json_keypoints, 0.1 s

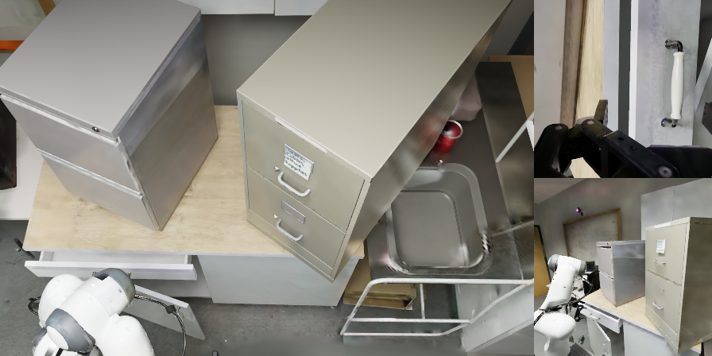R 373 272 11, 86 -24 -44, -45 1 -89, 88. Camera -115 -304 1752, 47 0 -88, 0 -100 0
{"arm": {"points": [269.4, 300.8, 64.2, 397.5, 271.6, 59.1, 348.8, 272.9, -36.8]}}

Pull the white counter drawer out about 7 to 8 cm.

{"arm": {"points": [276.3, 307.4, 58.9, 404.5, 279.5, 49.6, 352.9, 281.5, -44.8]}}
